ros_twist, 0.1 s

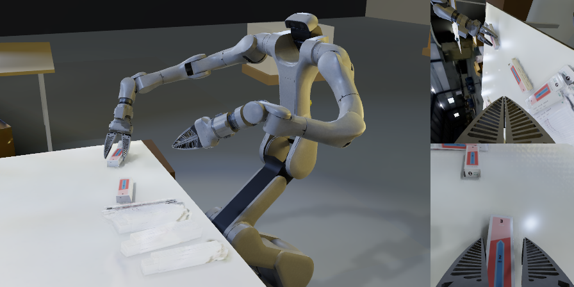R 353 -453 25, 47 44 -77, 78 -61 12, 72. L 338 45 225, 44 -77 -47, -8 49 -87, 0. Base. Camera 1161 1427 816, -55 -76 -34, -81 58 0

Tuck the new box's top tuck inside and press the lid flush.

right_twist: {linear: {x: 0.000, y: -0.014, z: 0.003}, angular: {x: 0.00, y: 0.00, z: 0.00}}
right_gripper: {position: 0.073}
left_twist: {linear: {x: 0.000, y: 0.000, z: 0.000}, angular: {x: 0.00, y: 0.00, z: 0.00}}
left_gripper: {position: 0.000}
cmd_vel: {linear: {x: 0.000, y: 0.000}, angular: {z: 0.00}}
